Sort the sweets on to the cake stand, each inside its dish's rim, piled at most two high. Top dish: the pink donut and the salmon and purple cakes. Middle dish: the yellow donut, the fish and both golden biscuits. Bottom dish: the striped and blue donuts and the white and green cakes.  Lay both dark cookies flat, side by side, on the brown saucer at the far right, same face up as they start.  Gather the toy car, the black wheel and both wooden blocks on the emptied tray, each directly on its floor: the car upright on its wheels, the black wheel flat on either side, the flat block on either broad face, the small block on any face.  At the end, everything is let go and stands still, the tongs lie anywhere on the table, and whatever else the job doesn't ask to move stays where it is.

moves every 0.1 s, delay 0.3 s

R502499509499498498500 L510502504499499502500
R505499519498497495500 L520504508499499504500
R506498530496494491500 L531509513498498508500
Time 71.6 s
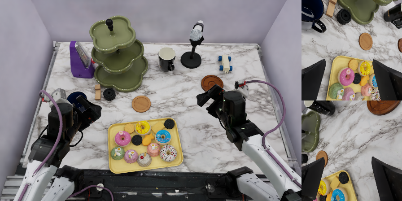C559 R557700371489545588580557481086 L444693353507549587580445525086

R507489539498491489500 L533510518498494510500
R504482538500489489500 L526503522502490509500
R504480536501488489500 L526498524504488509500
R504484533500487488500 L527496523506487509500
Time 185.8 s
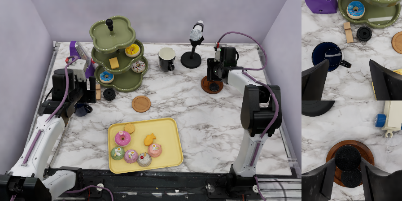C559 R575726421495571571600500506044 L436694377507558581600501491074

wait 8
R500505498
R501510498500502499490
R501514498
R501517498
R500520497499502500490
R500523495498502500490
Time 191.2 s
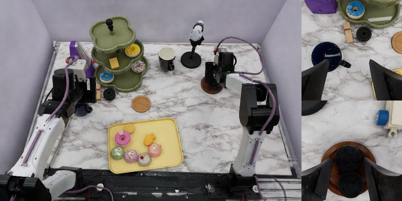C559 R576733422498570571600500503058 L437693377508557582600501490074

R498443497504500501517 L518523472494497501506
R498446494503499500517 L517525473494496501506
R497453489501499500513 L519528471494497501505
R496458486 L519530470494497501505
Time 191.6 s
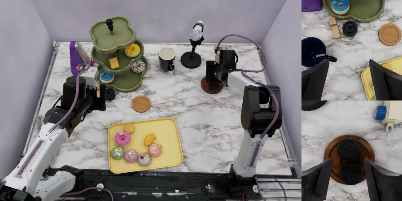C559 R576727419497572569600500504060 L447694370513557581599500484075

R496462484 L517529471495496501505
R496466484 L516529474495495502500
R498474489 L515532474495495502500
R500482493 L514533475495495502500
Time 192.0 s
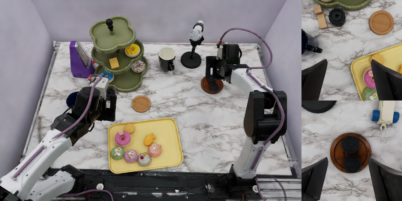C559 R575716415496572570600500505075 L457702360516561578598500480083

R501491496 L512533477495495502500
R501494497 L511531481496495502500
R501493498 L508526485498494501500
R501493498 L506522489499494501500
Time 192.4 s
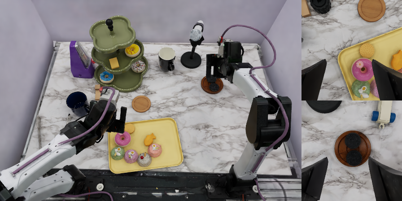C559 R574710413496570571600500506075 L464709353517564575597500478084

R501492499 L504518492500495500500
R501492500 L502512497501495500500
R501492501 L500510498502495500500
R501494502 L500509499502495501500
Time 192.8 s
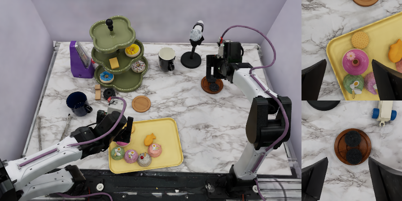C559 R574711412496572570600500506075 L469717347517568571597500477084

R501496502 L500510498502496501500
R501498502 L500511498501496501500
R501498502 L499511497501496501500
R501498502 L499510497501497501500
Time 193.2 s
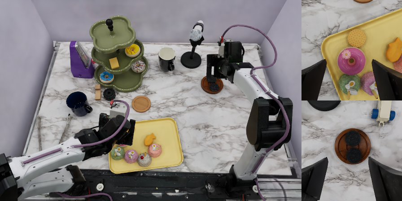C559 R574709412496571570600500506075 L471720345516568572598500478084

R501498502 L498508498501497501500
R501498502 L496506500502497501500
L495505502502496502500
L495505501502497502500
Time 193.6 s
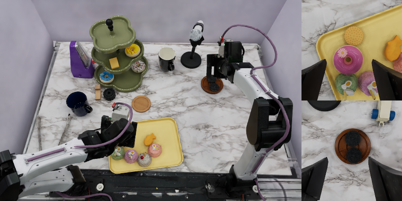C559 R574709412496571570600500506075 L472722344517568571598499478084

L495504501501497502500
L495503501501497502500
L495503501501497502500
L496503501
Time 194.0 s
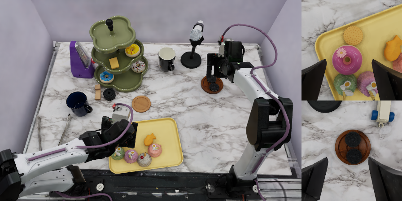C559 R574709412496570571600500506075 L472722344516568572598499479084

L497502500
hold
hold
hold
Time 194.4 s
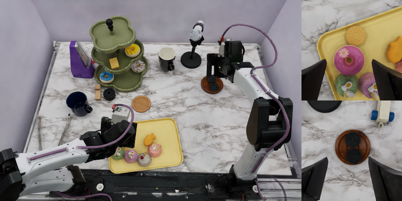C559 R574709412496570571600500506075 L471723344513567573598501481084

hold
L501509500
L501517500
L501522500
L502519501
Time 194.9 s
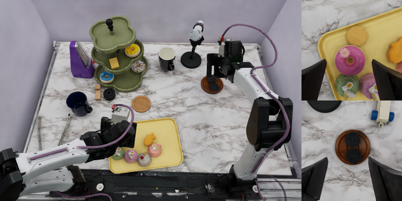C559 R574709412496570571600500505075 L471723344513567573598501482084

L505512503502501497500
L506508504502501496500
L505505503502501497500
L505505503
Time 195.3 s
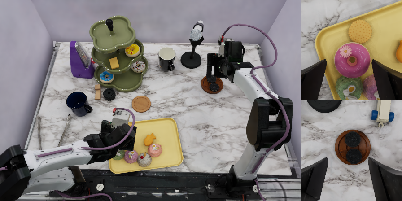C559 R574709412496570571600500505075 L470731343511569572598503481084

L504505502
L503506502
L502507501
L502506501
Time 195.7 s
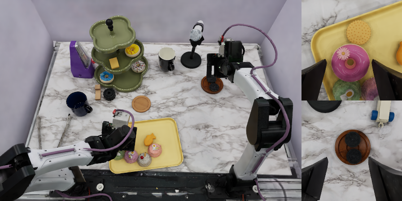C559 R574709412496570571600500505075 L471732344513567573598501481084

L502504501
L502502501
L502500501
L502500501
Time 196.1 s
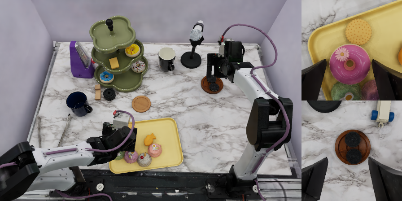C559 R574709412496570571600500505075 L471735344513567573598501481084

hold
hold
L501500500500501500460
L500500500500500500460
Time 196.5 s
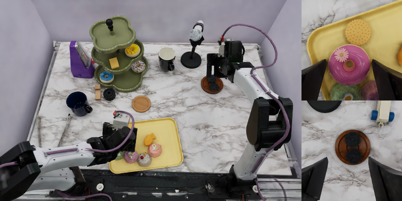C559 R574709412496570571600500505075 L471735344513567573598501481084

L500500500499500500460
L500500500499500500460
L500500500499500500460
L500500500499500500460
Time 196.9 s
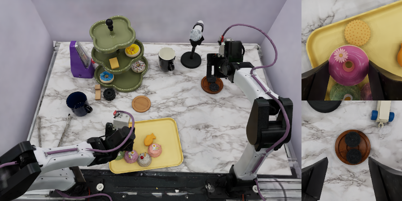C559 R574709412496570571600500505075 L471735344514567573598500481064

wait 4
L500494499
L500488499
L500478499
L501469500
L502455503
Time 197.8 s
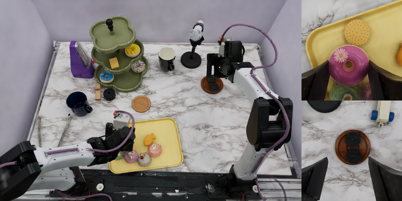C559 R574709412496570571600500505075 L471735344514567573598500481064

L500447504
L499442513503497501490
L497441521504496502490
L496445533506493503490
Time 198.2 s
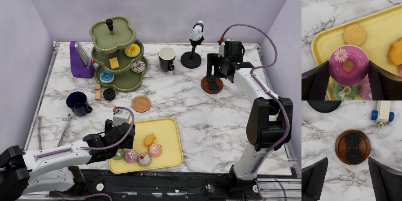C559 R574709412496570571600500505075 L473726344515567573598499481064

L496447542507492504490
L498450549509491504490
L499449554511490503490
L498449558514489503490
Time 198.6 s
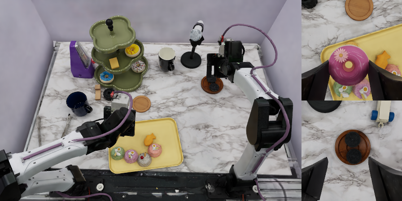C559 R574709412496570571600500505075 L475707352514563576599497485064

L498447561515488502490
L498446563517488502490
L499444566518488501490
L498443567518488501490
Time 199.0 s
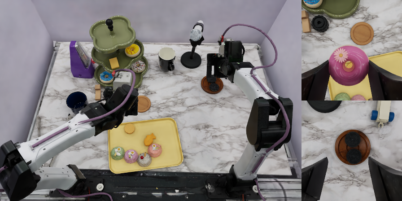C559 R574709412496570571600500505075 L476695367505558581600500494064

L496442567518488501490
L494442567518488501490
L492443566517488501490
L490446561516489501490
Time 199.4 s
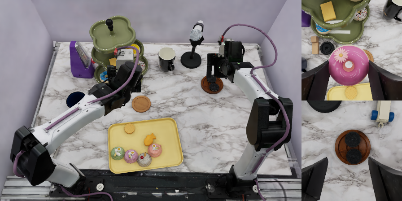C559 R574709412496570571600500505075 L477681389494547588600502506064

L489449557514491501490
L489460540511493501490
L491469527508495501490
L493478515506497501490
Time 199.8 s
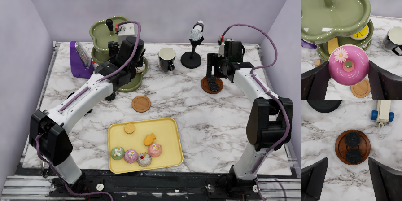C559 R574709412496570571600500505075 L476670407486537592599501514064

L494481511505498500490
L495483510504498500490
L495484511504498500490
L496485511504498500490
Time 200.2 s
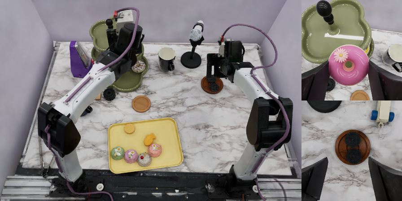C559 R574709412496570571600500505075 L475664415483533593598501518064

L496489507503498500490
L497490504
L497490502
L497489502
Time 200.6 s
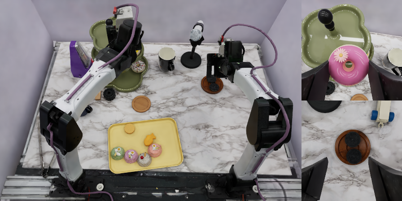C559 R574709412496570571600500505075 L474663418482531593598501519064

L497489502
L497489502
L496491501
L496494501
L497498500
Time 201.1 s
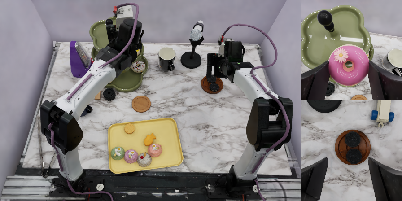C559 R574709412496570571600500505075 L474662418482531593598501519064

L498498500
hold
hold
hold
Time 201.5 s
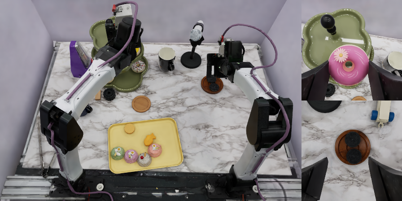C559 R574709412496570571600500505075 L473660419481529594598501520064

hold
L498502511
L495505520
L495507524
L497510525
L502509521500503500490
L504503517501504499490
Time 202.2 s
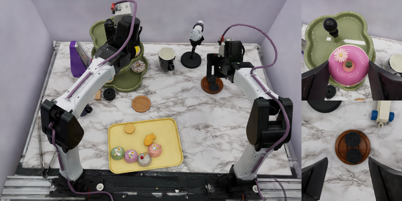C559 R574709412496570571600500505075 L471660421478529593598501522064

L505502514502504498490
L505502512502503498490
L505503511502503498490
L506504510502503498490
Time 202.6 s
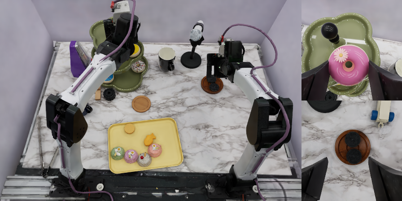C559 R574709412496570571600500505075 L469664427477530593597503523064

L506506508501503498490
L505506507501503498490
L505508506501503498490
L505510506501503499490
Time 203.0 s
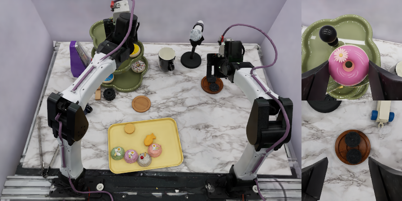C559 R574709412496570571600500505075 L469665429477529593597503523064

L505511505500503499490
L505512504499503499490
L505512503498503499490
L505512503498503500490
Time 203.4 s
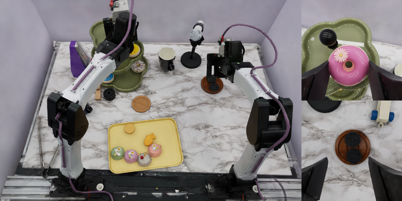C559 R574709412496570571600500505075 L469664430478527594597501523064

L505512503498503500490
L505512502
L503509501
L502505501
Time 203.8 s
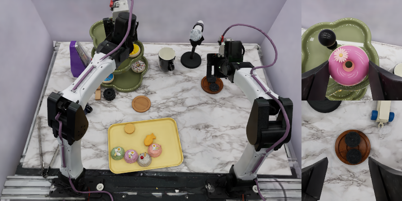C559 R574709412496570571600500505075 L469665431479528594598501522064

hold
L500498500
L499498500
L499498499
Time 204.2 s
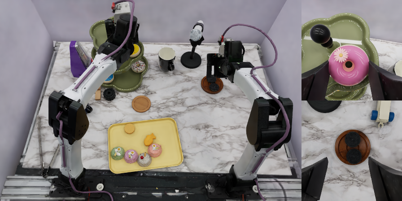C559 R574709412496570571600500505075 L470668431481530594598501520064

hold
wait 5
L499499499501499500517
L499499499501499500517
L499498499501499500516
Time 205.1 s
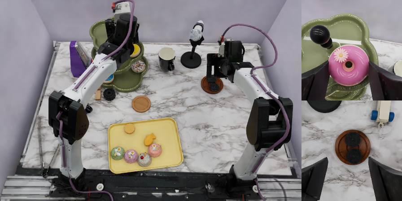C559 R574709412496570571600500505075 L470668431481529594598501520064

L499497499
L499495499
L499496499
L499496499
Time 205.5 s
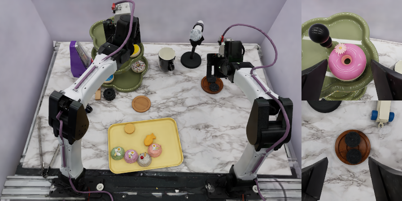C559 R574709412496570571600500505075 L470668431481529594598501520079

L500497499
L500497500
L500497500
L500497500
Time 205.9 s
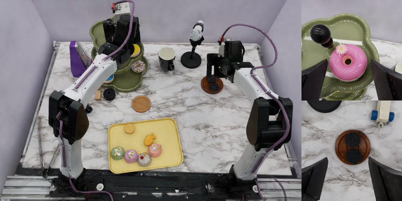C559 R574709412496570571600500505075 L470668431480529594598501521079

L500497500
L500497500
L500497500
L500497500
L500497500
L500497500
L501497500
L501497500
L500497500
L502489495
L504482490500501499500
L506477477
L508476465
L510482453497505500500
L511490447496509500500
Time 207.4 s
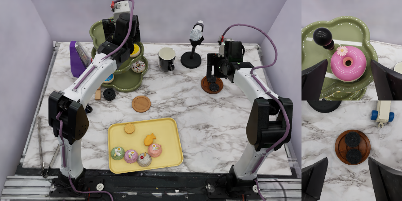C559 R574709412496570571600500505075 L470665431480528594598501521079

L508503448493510501500
L507516451492513501500
L510525454491516502500
L512533453489519503500
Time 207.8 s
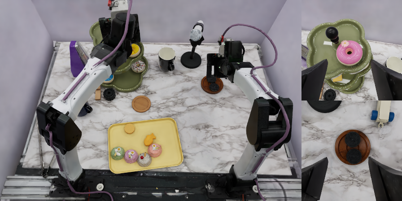C559 R574709412496570571600500505075 L471653416485525596599498516079

L512532454490521503500
L513531454491523502500
L512533457491522503500
L512535458491523503500
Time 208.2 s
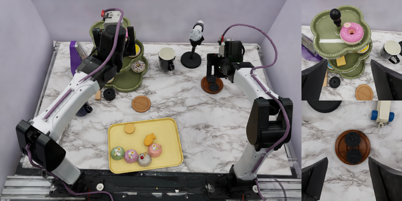C559 R574709412496570571600500505075 L470655404495529596600499505079

L513537459491524503500
L512538465491522504500
L511539464491523504500
L509540464491524504500
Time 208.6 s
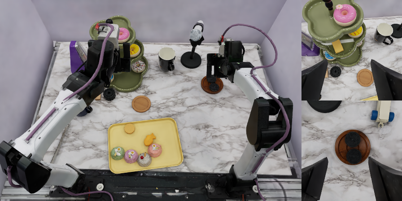C559 R574709412496570571600500505075 L469658391512532594599499488079

L508541468491521504500
L506542466491522505495
L506544465491523505495
L506544469490521505500
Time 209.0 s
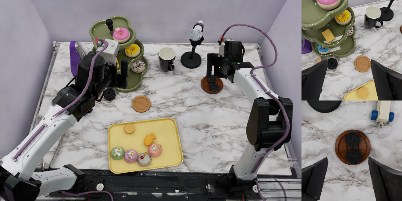C559 R574709412496570571600500505075 L470664379529535589595500469079

L505546466490522505500
L507546465490524506500
L506546468490522505500
L506547465490523506500
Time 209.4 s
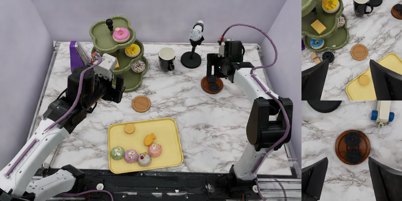C559 R574709412496570571600500505075 L469670370542538582589502454075

L506548464490524506500
L506547467490522505500
L506550464489523505500
L506551463489524505500
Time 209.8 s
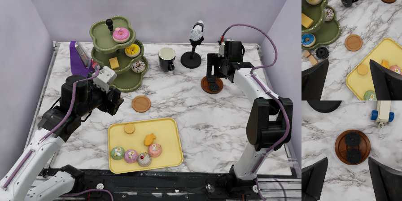C559 R574709412496570571600500505075 L469677362554541573579504439075

L506549465490522505500
L505551463490523505500
L505551461490523505500
L504551462490522505500
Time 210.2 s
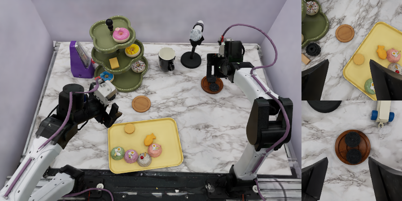C559 R574709412496570571600500505075 L468686354564546562567505426075

L504553461489522505500
L504554461490522504500
L504555460490522504500
L504555461489521503500
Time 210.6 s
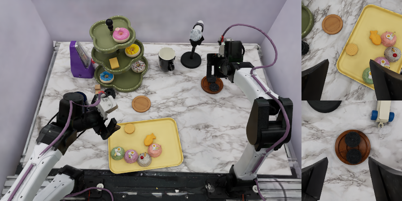C559 R574709412496570571600500505075 L468696345572551548552508415075

L504548465490519502500
L504542469491516502500
L504537472491513501500
L504530475491511500500
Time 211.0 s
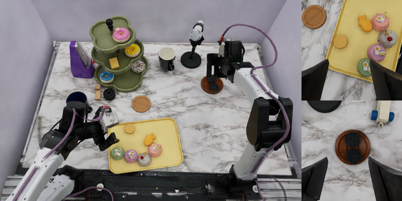C559 R574709412496570571600500505075 L468707338575555536539508408075

L504527477491509500500
L504524478491508499500
L504524479491507499500
L505523479491508499500
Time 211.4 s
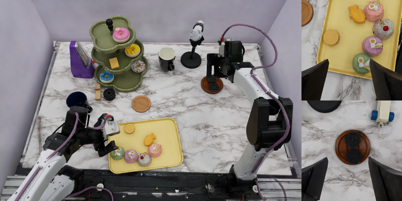C559 R574709412496570571600500505075 L468714334577557529530509405075

L505522480491507499500
L505522480492508499500
L506521480492507499500
L506518482492507498500
